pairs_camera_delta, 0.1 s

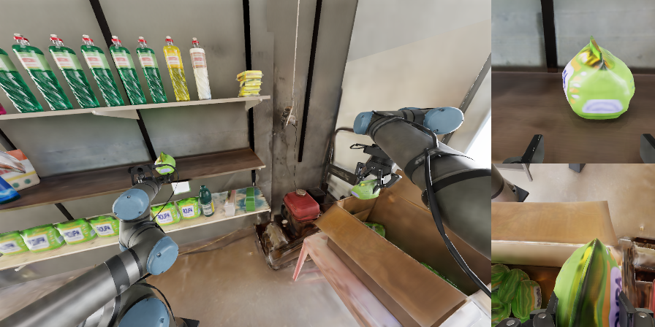R 507 105 580, -30 91 27, -40 -38 84, 53. L -425 66 672, -32 -19 93, 94 -20 28, 87. Camera 761, -7 -90 -43

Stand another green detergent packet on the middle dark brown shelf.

R: position x=-38 y=-68 z=-27 rotation rx=+0.3 ry=+4.2 rz=+2.7 grip=-39 | L: position x=+0 y=+0 z=+0 rotation rx=+0.0 ry=-0.1 rz=+0.1 grip=+1
